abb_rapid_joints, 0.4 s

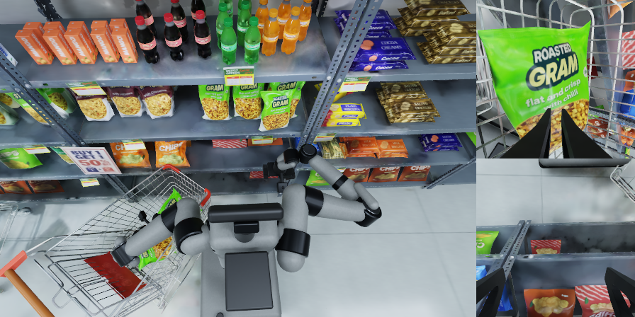R joints -4 74 -7 -142 -22 -50 -91, 304 -177 -16, -1 3 -100, 1 100 3, 89. L joints 23 70 -23 -80 115 11 -36, 250 387 -317, 73 -35 -58, 45 -39 80, 9. Camera -186 31 1043, 49 -3 -87, -5 -100 1
T_ROB_R: MoveAbsJ [-4.4,73.6,-6.6,-141.6,-22.5,-50.4,-91.1], vmax, fine, tool0;
T_ROB_R: g_MoveTo 89.1;
T_ROB_L: MoveAbsJ [23.4,69.6,-22.7,-79.5,114.7,11.5,-36.2], vmax, fine, tool0;
T_ROB_L: g_MoveTo 9.3;

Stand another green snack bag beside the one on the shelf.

T_ROB_L: MoveAbsJ [25.5,70.1,-22.5,-81.9,122.6,5.3,-33.7], vmax, fine, tool0;
T_ROB_L: g_MoveTo 62.6;
